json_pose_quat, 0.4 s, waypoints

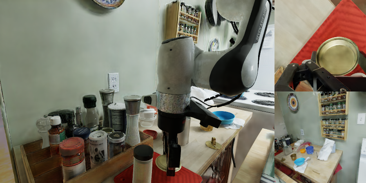R 267 457 32, 0 0 -100, -70 71 0, 74. Camera 56 772 321, 73 -65 -20, -67 -75 1
{"arm": {"position": [0.267, 0.457, 0.032], "rotation": [0.000, -0.379, 0.926, -0.002], "gripper": 0.074}}

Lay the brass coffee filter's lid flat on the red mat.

{"arm": {"position": [0.273, 0.467, 0.008], "rotation": [0.000, -0.379, 0.926, 0.000], "gripper": 0.034}}
